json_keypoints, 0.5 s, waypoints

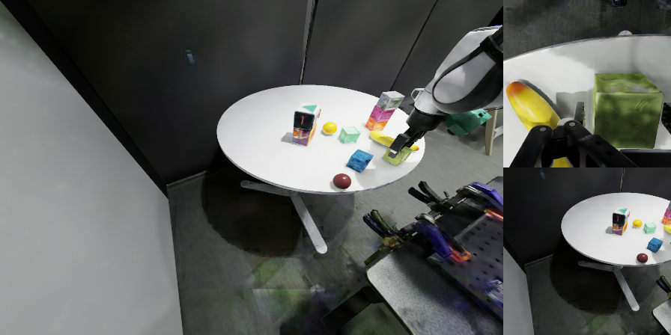R 402 -136 37, 1 -1 -100, -4 100 -1, 76. Camera 222 510 455, 65 -25 -71, -43 -90 -8
{"arm": {"points": [400.9, -135.5, 156.7, 403.6, -184.3, 37.0, 400.1, -88.0, 36.4]}}

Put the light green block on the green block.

{"arm": {"points": [401.6, -136.1, 154.8, 402.4, -160.4, 34.8, 400.4, -111.6, 34.8]}}
